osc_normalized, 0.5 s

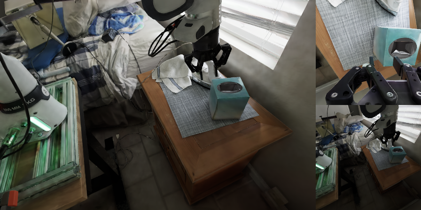R 574 -157 473, 17 -6 -98, 90 -39 18, 44. Camera 280 -503 815, 18 65 -74, 91 -39 -12

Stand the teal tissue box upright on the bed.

[0.035, -0.004, -0.033, -0.004, -0.013, -0.048, 0.00]
